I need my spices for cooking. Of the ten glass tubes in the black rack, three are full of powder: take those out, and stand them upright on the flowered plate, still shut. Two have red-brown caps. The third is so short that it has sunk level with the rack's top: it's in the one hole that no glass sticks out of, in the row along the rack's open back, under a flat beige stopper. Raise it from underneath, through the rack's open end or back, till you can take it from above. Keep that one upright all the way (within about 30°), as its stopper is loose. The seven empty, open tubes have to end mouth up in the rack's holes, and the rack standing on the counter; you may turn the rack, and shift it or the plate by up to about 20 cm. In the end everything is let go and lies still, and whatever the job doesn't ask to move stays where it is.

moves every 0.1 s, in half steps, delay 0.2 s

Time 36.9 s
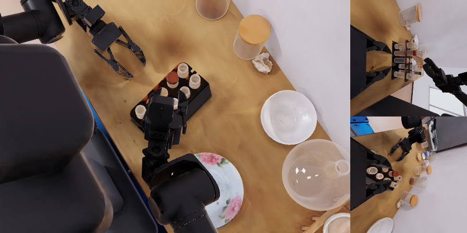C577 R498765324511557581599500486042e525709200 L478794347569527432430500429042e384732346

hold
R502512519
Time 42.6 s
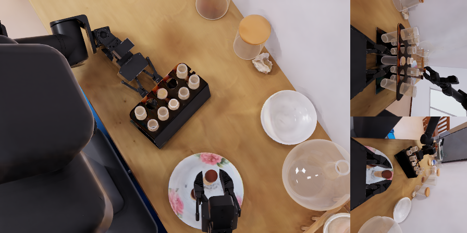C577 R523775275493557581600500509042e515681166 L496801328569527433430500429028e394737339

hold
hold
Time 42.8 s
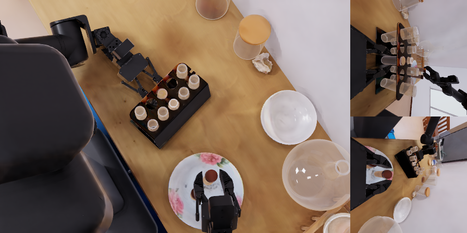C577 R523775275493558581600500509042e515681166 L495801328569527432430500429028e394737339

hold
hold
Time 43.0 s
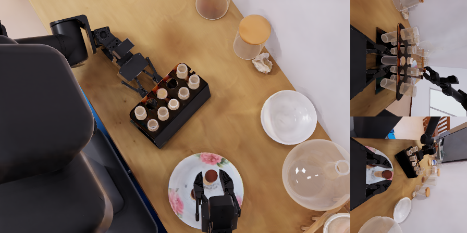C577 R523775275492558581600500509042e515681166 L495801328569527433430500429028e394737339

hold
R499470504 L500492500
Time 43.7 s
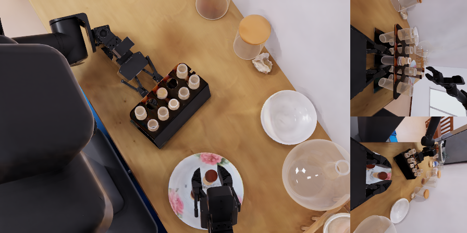C577 R520768279489563577599500515042e516678166 L495799328568528432430499429028e392736339

R435492628478464489500 L502476502
R437494626478464487500e552608664 L500480502
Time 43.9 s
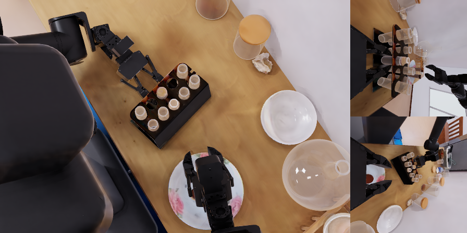C577 R514768290483570569597498526042e521685173 L495797328568527432430500429028e390736339

R440498624478466487500e541590688 L498488502
R438500624478468489500 L498496502
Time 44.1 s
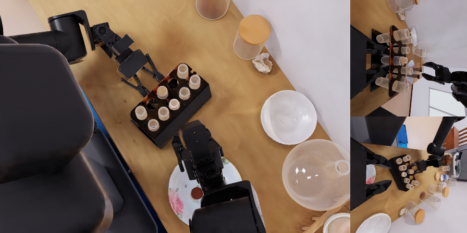C577 R507768302477578559592498539042e527696188 L496794328568527432430500429028e389735339

R453502599480472490500
R466502575483480492500
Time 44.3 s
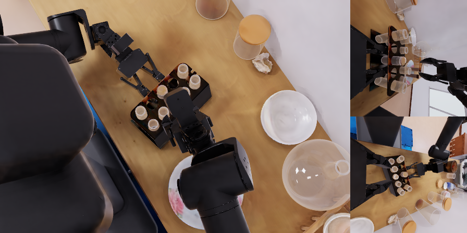C577 R500768314473583549587498550042e531704207 L496793328568527432430500429028e388735339

R488504536491490496500
R497502514
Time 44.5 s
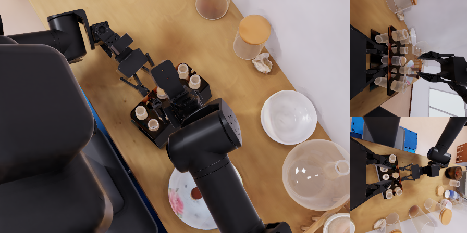C577 R495768324472587540581500558042e533705223 L496793328568527432430500429028e388735339

R504504501
hold
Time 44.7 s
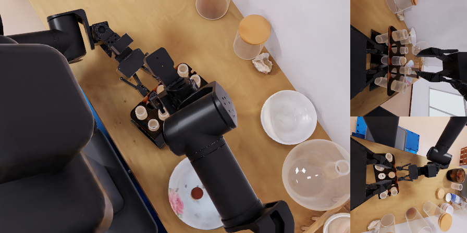C577 R494768327471588537580500561042e533704230 L496793328568527432430500429028e388735339

hold
hold
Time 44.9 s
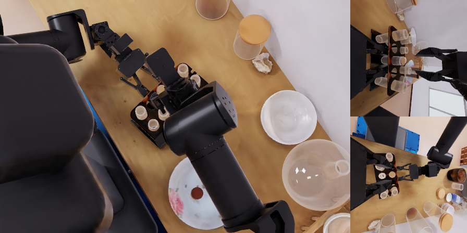C577 R494769327471588537580500561042e533704230 L495793328569527432430500429028e388735339

R496524507
R491548514500502500500
R487554512
R488546510
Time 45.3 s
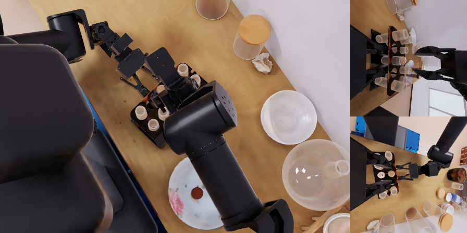C577 R494771328472588538580500560042e533705231 L495793328569527432430500429028e388735339

R492542511
R490540510
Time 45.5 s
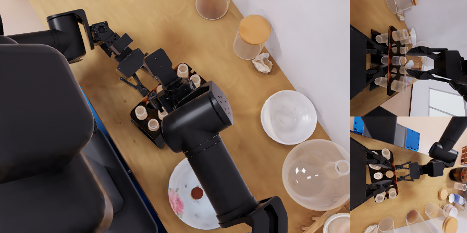C577 R493777329472588538580500560042e531707232 L495793328569527432430500429028e388735339

R493524505500502500460
R498510502500500500460
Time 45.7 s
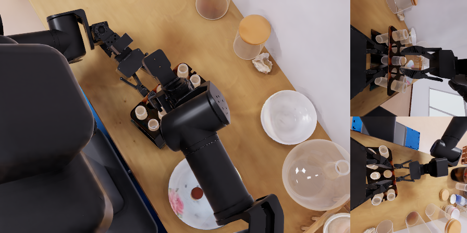C577 R492781331472588538580500560042e530709233 L495793328569527432430500429028e388735339

R500502500500500500468
R500500500500500500474
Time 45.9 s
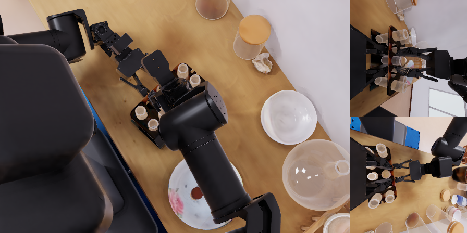C577 R492782331472588538580500560030e529710234 L495793328569527432430500429028e388735339

R500500498500500500474
R500500498500500500474
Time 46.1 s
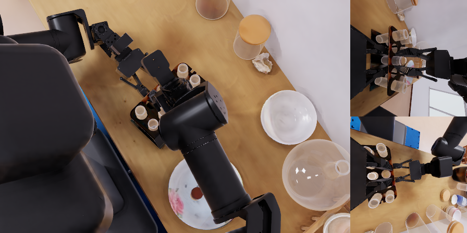C577 R492783331472588538580500560028e529710234 L495793328569527433430500429028e388735339

L500500498500500500514
L500500498500500500514
L500500500500500500512
L500500500500500500506
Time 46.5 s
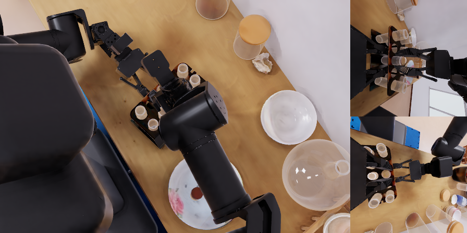C577 R492783331472588538580500560028e529709233 L495793328569527433430500429032e388735339

hold
hold
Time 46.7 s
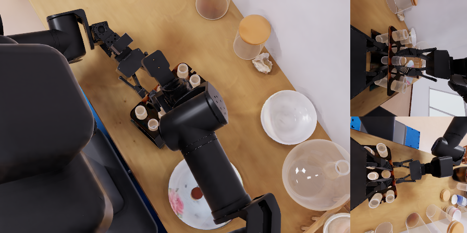C577 R492783331472588538580500560028e529709233 L495793328569527433430500429040e388735339

hold
hold
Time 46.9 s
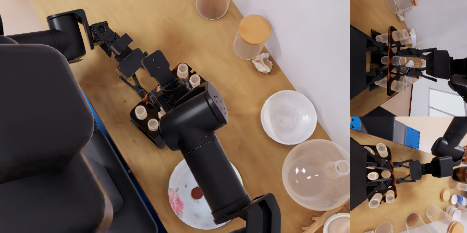C577 R492783331472588538580500560028e529709233 L495793328569527433430500429041e388735339

R500472500 L485502513
R500442500 L472502527
R501408506 L462506537
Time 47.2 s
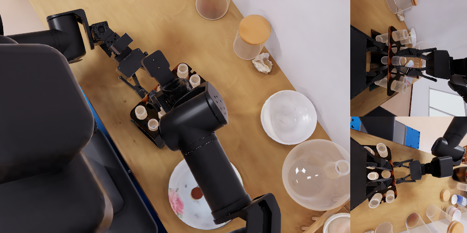C577 R492782331472588537580500560028e529709233 L495793329569527432430500429041e388735339

R501392506 L460504537
R507392493 L457498540
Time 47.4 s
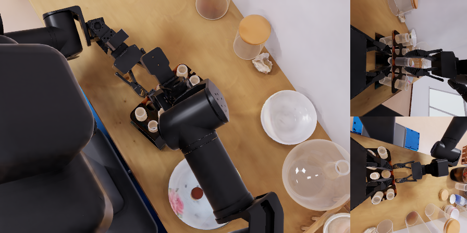C577 R492775330472589537580501560028e531707234 L492793332569527432430500429041e386734340

R514400480 L455492542
R539438441 L450480547
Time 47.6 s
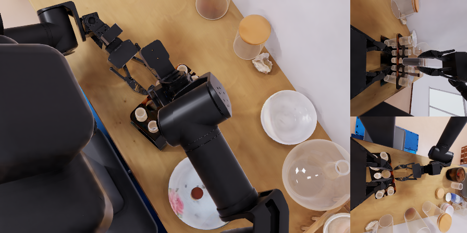C577 R492765330472589537580501560028e532705235 L488793336569527432430500429041e385733342

R556468407502502498490 L445472550
R564492387 L452470547
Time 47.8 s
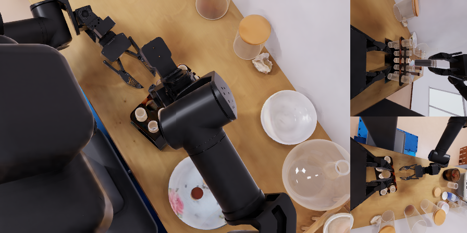C577 R494756326471588537580501560028e535701231 L483792340569527432430500429041e382731344

R557494389 L459474539
R562498386500502498490 L478484520502500500540
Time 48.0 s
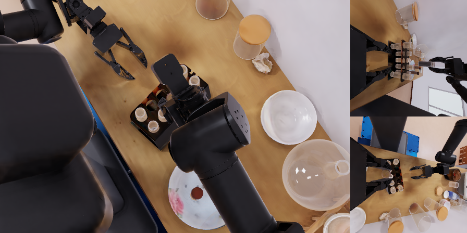C577 R500754315472588538581500559028e537697219 L478789345569527433430500429041e379729346

R562500386 L491496506502500500540
R560500386500504500490 L498500498500500500540
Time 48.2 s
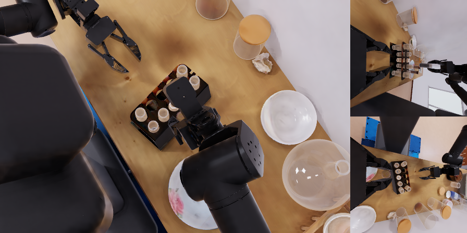C577 R506754304472588538581500559028e537691204 L475786349569527433430500428045e376727347

R560500386 L498500500500500500526
R560502386 L498500500500500500514
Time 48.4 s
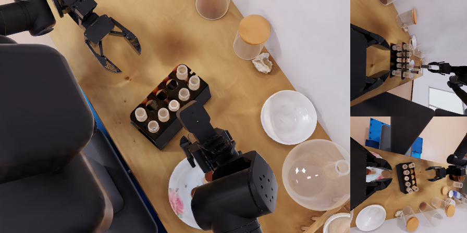C577 R512754292472588539581500558028e533685189 L474786349569528433430500428074e376727347

R562504384 L500500500500500500506
R552532405498504500490
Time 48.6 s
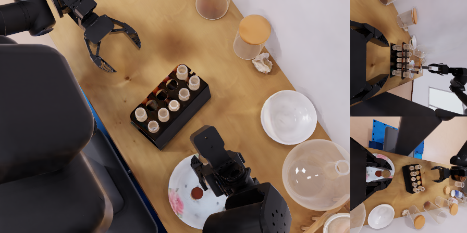C577 R518753280472588539581500558028e527678177 L474786349569528433430500428090e375727347

R542560427
R516590460
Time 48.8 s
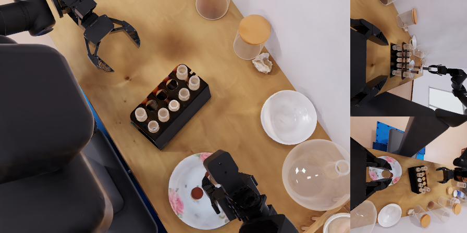C577 R524755269473588539582499558028e521672169 L474786349569528433430500428094e375727347

R507608485
R494598499
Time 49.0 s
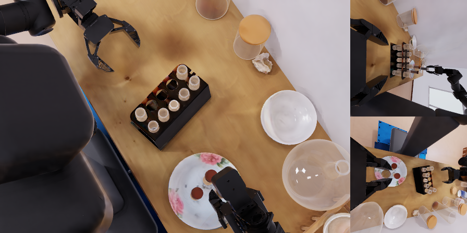C577 R528761263474588539582499557028e518672167 L474786349569528433430500428094e375727347

R498582498
R500544498
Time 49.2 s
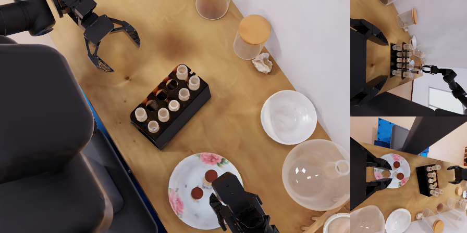C577 R528772263474588539582500557028e520675168 L474786349569528433430500428094e375727347

R500514498e496516499
R504500503e495510497
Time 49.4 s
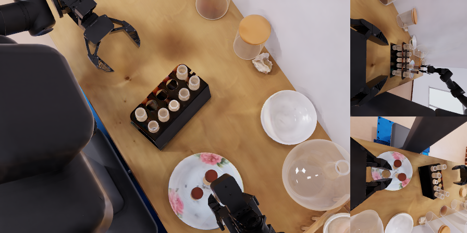C577 R528779262473588539582500557028e521679170 L474786349569528433430500428094e375727347

hold
hold
